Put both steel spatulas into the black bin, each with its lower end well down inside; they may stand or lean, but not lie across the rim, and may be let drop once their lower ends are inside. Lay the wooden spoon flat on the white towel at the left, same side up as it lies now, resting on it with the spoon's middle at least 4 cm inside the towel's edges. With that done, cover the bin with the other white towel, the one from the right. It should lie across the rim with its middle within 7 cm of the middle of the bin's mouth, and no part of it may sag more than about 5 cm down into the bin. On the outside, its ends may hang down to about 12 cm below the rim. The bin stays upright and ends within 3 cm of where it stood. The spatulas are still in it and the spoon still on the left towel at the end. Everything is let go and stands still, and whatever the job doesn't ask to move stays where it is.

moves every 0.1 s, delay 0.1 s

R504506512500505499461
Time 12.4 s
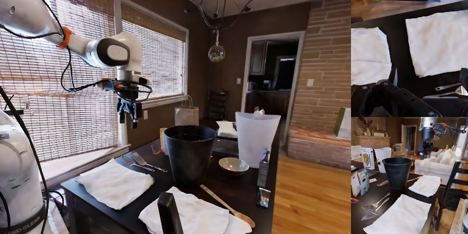C512 R449550419491600498428495569088e372466334

R508511523500511497461
R515520543500520495463
R520528558500526493473
R525536569500531493482
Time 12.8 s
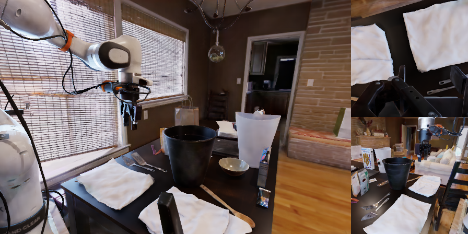C512 R451553425495600499435497576062e374465337

R528539574499534493492
R531542576499536493500
R533545575499536492500
R534548573499536491500
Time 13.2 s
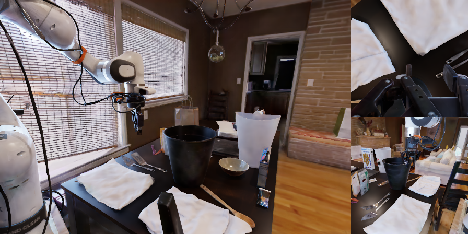C512 R456566446504600500468501595049e386463354

R533551572499537491500
R532555570500537491500
R531558570500537491500
R530562567501537491500
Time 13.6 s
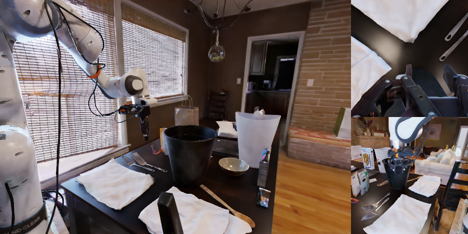C512 R462579461512599496499504600049e399465370

R528566566501537491500
R525564561501534492500
R524561556501531492500
R522549545501525493500
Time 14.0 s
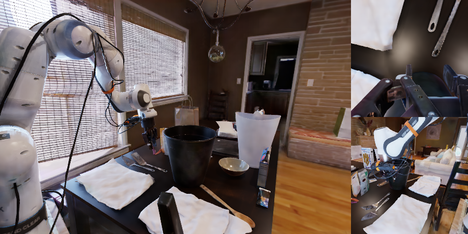C512 R467598477517598491534502594049e414475388

R520537536500520493500
R517520525500512494500
R513507516499507496500
R510499509499504497500
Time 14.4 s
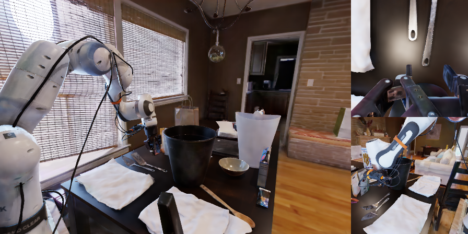C512 R470610486519598489550500586049e419484399

R509495505499503497500
R507495503498502497500
R506496501498502497500
R504498502498501498500
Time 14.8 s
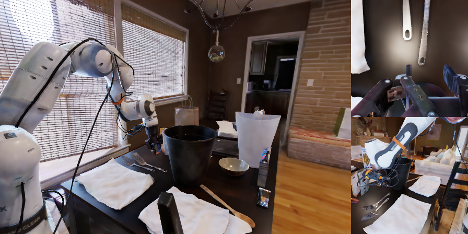C512 R472610487521597489552499585049e420486401

R503500501
R502501501
R502502500
hold
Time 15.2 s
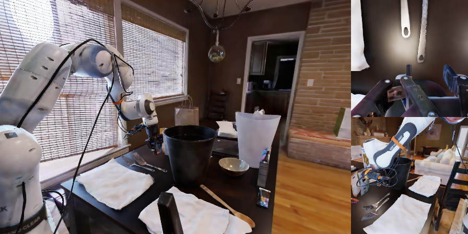C512 R473609487522597487553499585049e420486401

hold
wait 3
R501512499
R503525498
R506544496
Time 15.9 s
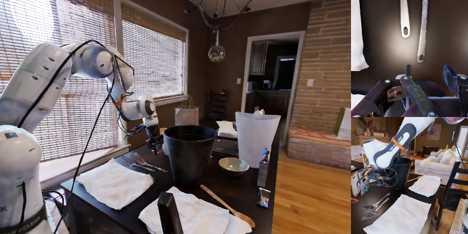C512 R473611487522597487553500585049e420487402

R508558497
R509559498
R509553500
R508539503503500500500
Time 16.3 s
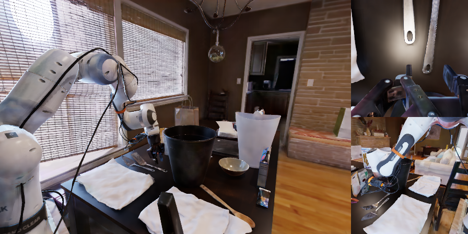C512 R475625484521596485553502585049e423493406

R507526505504500499500
R505516507504499499500
R504510506503499499500
R502506506503499500500
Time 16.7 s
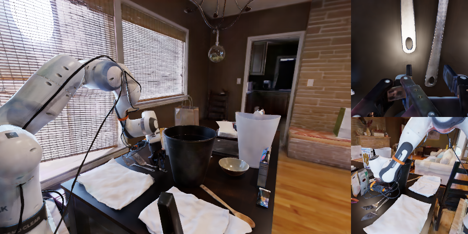C512 R477634483521597485553502585049e425497409

R501504506503500500500
R501503506503500500500
R501502505503500500500
R501502505503500500500
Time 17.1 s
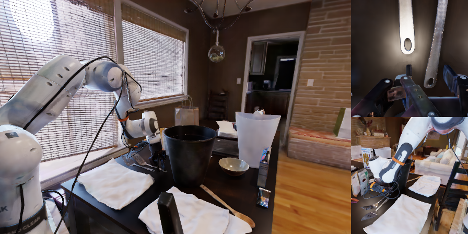C512 R477634483522596485553501585049e426498409

R500502505
R500502504
R499502502
hold
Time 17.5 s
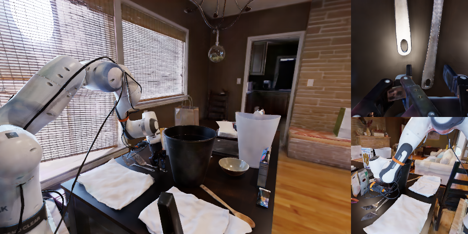C512 R477635485522597487553500585049e426498409

hold
hold
hold
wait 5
R499500499500500500460
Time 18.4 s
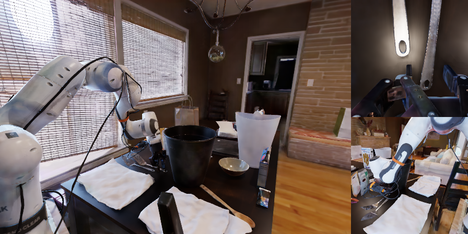C512 R477635485522597488553499585049e426499409

R498500499500500500460
R498501498500500500460
R497502496499500501464
R497502496499500501473
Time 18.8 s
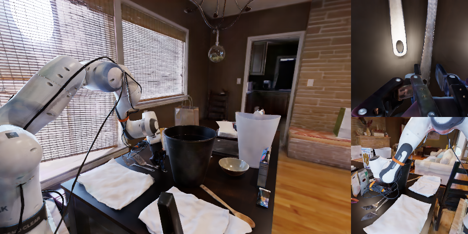C512 R478634486522597489553498585023e426498409

R496503495498500501482
R496503495498500501485
R496503495498500501485
R493489497498500501485
R489475499
R486449502497500499490
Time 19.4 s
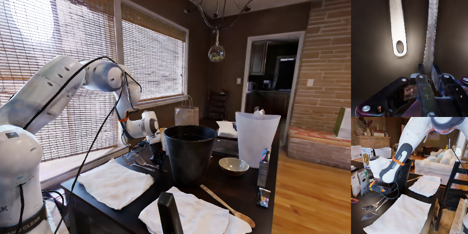C512 R477634485522597488553498585015e424497409

R486424506497500497490
R488402507496499493490
R490391505494499490490
R491389502493499488490
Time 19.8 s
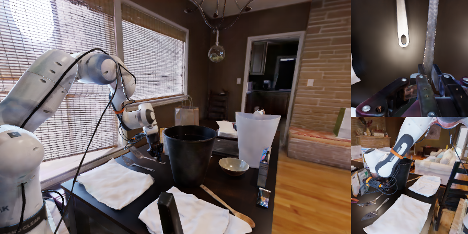C512 R473618488525596485552499585015e420491406

R493391500492500487490
R497394501492500485490
R501395503492500484490
R503396505492500484490
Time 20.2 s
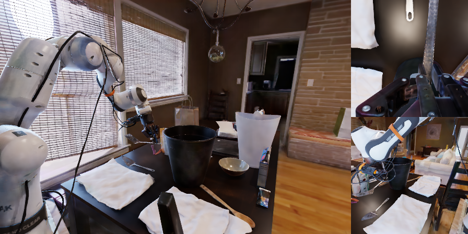C512 R468589488536591478552500586015e410480400

R504396506492500484490
R507395505492500484490
R509394505492500483490
R518396499491500482490
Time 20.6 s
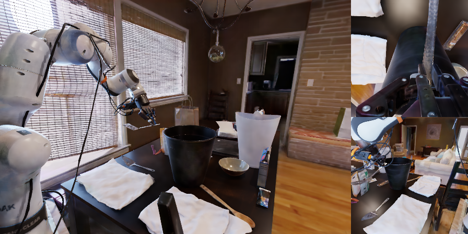C512 R467562488549583472551499586015e404476396

R526398495489499482490
R543408485488499482490
R556417477488499481490
R570434469488499482490
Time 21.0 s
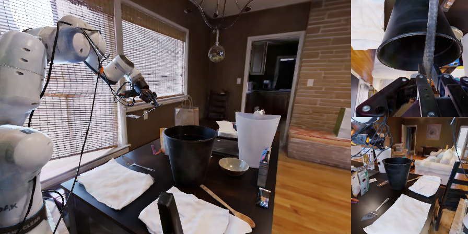C512 R474536485563569465551498586015e401475396

R577447462488499483490
R580462458489500484490
R582473455489499486490
R583481456490497486490
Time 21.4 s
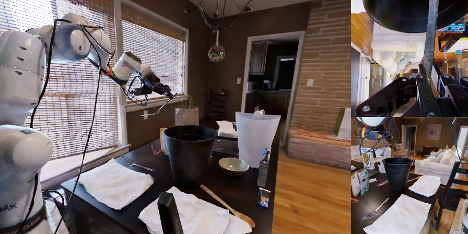C512 R498523473574551456552498585015e404475394

R583483456491497487490
R581487456491496487490
R579491457491496487490
R567513465493497488490
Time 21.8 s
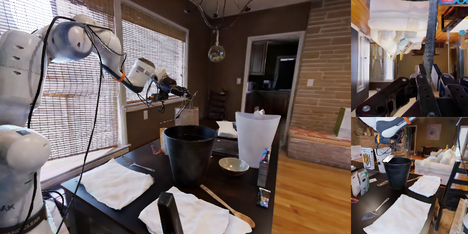C512 R521523460579539453551500586015e408475392

R556534473494497489490
R536554487496498492490
R521564498498498494490
R511554506499498496490
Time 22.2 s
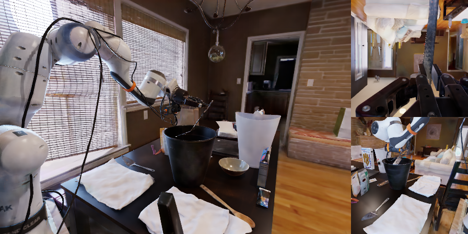C512 R536539450582529451551501586015e413478394

R508540509500498496490
R508516509500498497490
R508499508501497497490
R508488508501497497490
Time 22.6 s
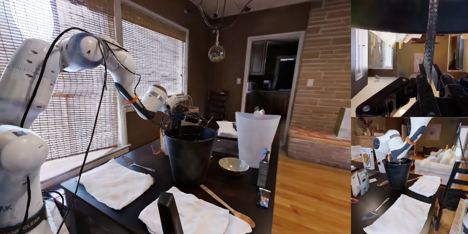C512 R536553450582529451551502586015e416482398

R508484507501497497490
R508484507501498497490
R508484506501498497490
R507486506
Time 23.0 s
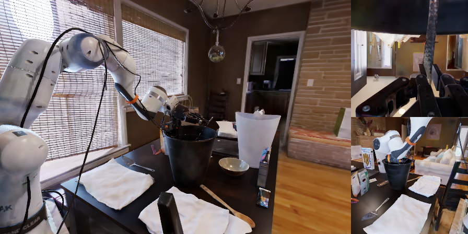C512 R536552451583527452550500587015e416482398

R506490504
R504495502
R503499501
hold
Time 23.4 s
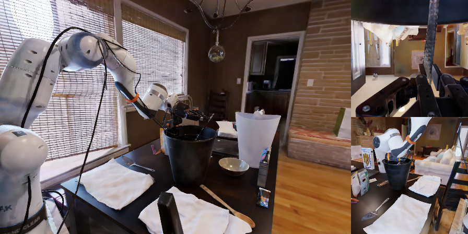C512 R538549451584527453549499587015e416481398

R500502501
R500502501
R500502501
hold
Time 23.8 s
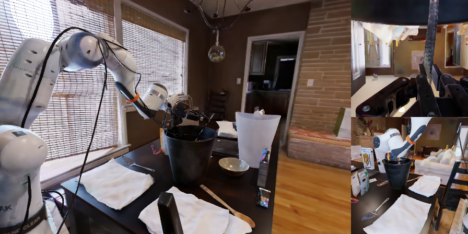C512 R538549452584527453549499587015e416481398

hold
hold
R500500500499500500534
R500499500499500500534
R500499501499500500533
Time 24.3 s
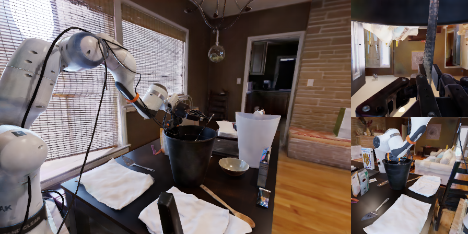C512 R538549452584527453549499587020e416481398

R500498500499500501524
R492489504501500504516
R484480508503500508507
R462478517508501515500
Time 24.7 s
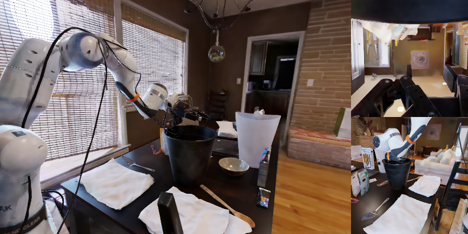C512 R537547453584528454548499588049e415480397

R442479522511501520500
R425490526512501523500
R415502526512501524500
R411514524511501524500
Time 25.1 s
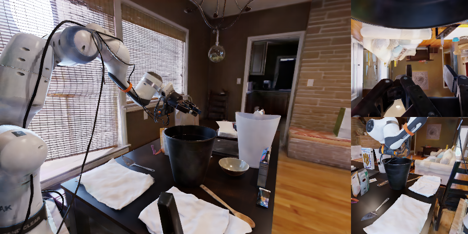C512 R524543462578547459548497588049e412477393

R411522523510502524500
R412530520510502524500
R414535518510502524500
R418542516510501525500
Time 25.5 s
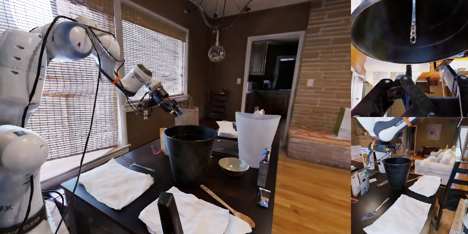C512 R497550474563571468548497587049e407474391

R421547516511501525500
R427555516512500525500
R431561515513500525500
R438568512513500525500
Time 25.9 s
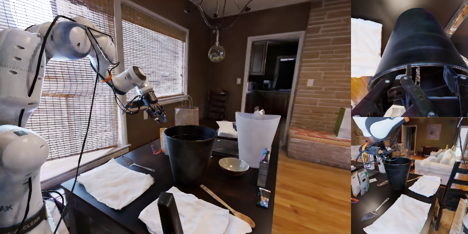C512 R476565482543587478549498587049e406474391

R443573510513501525500
R450578509512501524500
R455582508512501524500
R459579508511501522500
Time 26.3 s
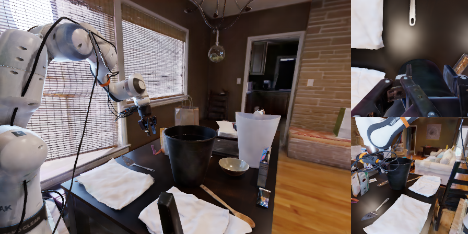C512 R461586488521597490549498587049e408475393

R463575507510502521500
R469559504508502517500
R475544503506502513500
R482525500504501508500
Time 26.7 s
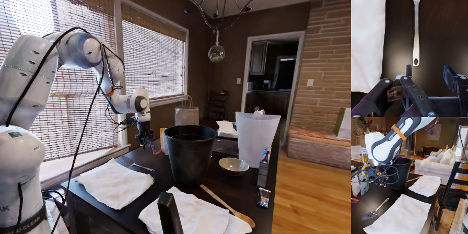C512 R454605490506600498549499587049e412479397

R486512498502501505500
R489504496501501504500
R490501495501502503500
R491501495501502503500
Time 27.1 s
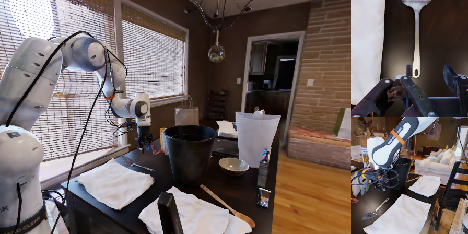C512 R452609491502600501549498587049e414481398

R492501494
R493501494
R495500494
R497498495
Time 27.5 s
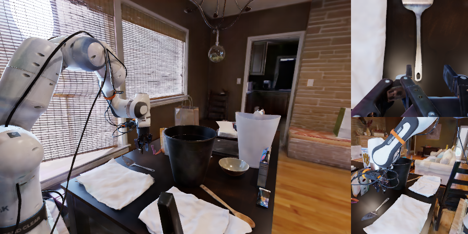C512 R451610491499600501550499586049e414481398

R498497497
R499497498
hold
hold
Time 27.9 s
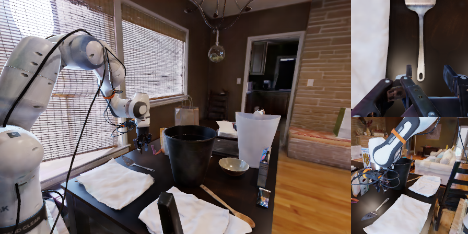C512 R450609490499600502551499586049e414480397

hold
R501502501
R501502501
R501502502
R501502502
R501502502
R501502502
R500515501500499500500
R499528501500498500500
R499547501499497500500
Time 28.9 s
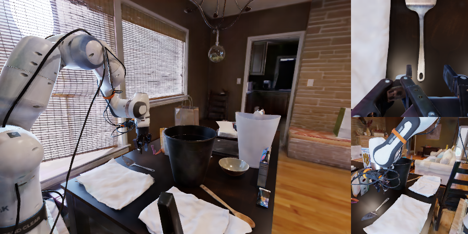C512 R450611490499600502550499587049e414481398

R499561500499497499500
R500560501499497499500
R502554501499497498500
R503539502499498498500
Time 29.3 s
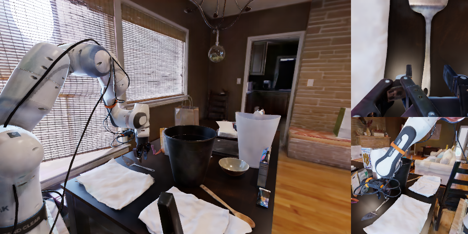C512 R448628489497600502548500587049e418487403

R505526504499498497500
R506516505499499497500
R507510506499499497500
R506506506499499497500
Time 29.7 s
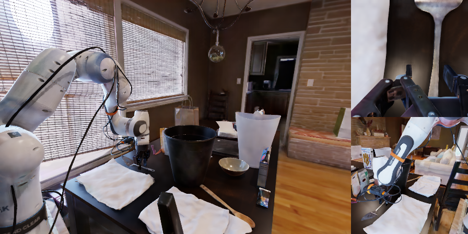C512 R448634488497600502548500588049e419491407

R506504506499499497500
R506503506499499497500
R506503506499499497500
R506503505499499497500
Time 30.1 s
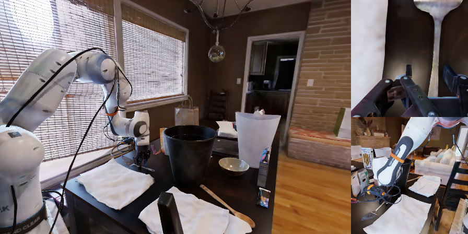C512 R448635489498600502548499588049e419492407

R504503504
R502502503
R501501501
hold
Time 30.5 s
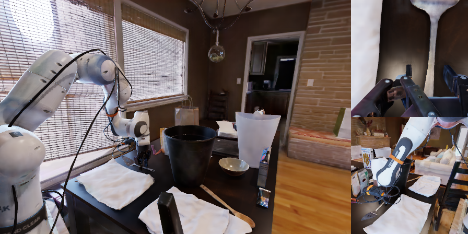C512 R449635490500600502546499589049e419492408

hold
hold
hold
hold
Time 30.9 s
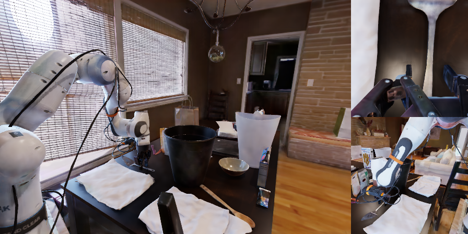C512 R450636490500600502547499588049e419493409

hold
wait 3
R499500498499500501460
R499500498499500501460
R498500498499500501460
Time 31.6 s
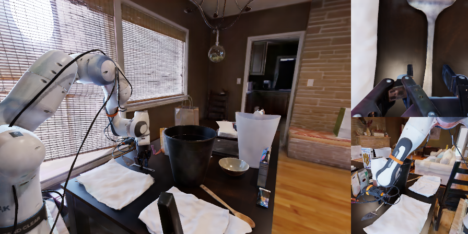C512 R450635491500600502547498588037e419493409

R497501497499500501464
R497502497499500501473
R496503497500500501482
R496503497500500501488
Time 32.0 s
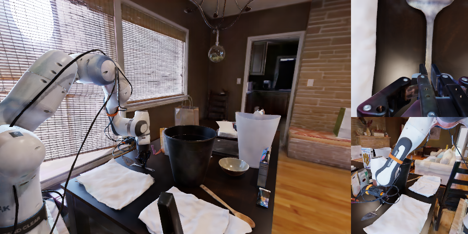C512 R450635491500600501547499588012e419492408

R496503497500500501488
R496487497500500501488
R496472497
R500446496499500498490
R506420498499500495490
R515399497497500490490
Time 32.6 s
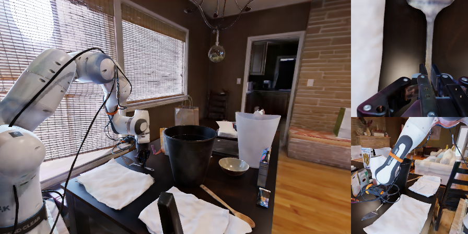C512 R449631489500600498547502588012e417490407

R520389494496500486490
R525387492494500483490
R526390492494501481490
R529394493494501481490
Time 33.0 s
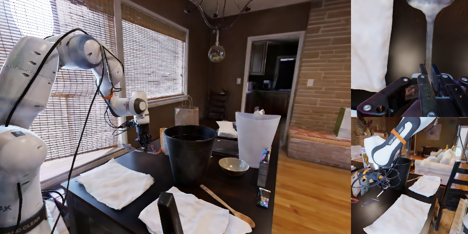C512 R456600486513599490547503588012e410478396

R530397494494501481490
R536401493493501481490
R540404492493500481490
R548409490493500480490
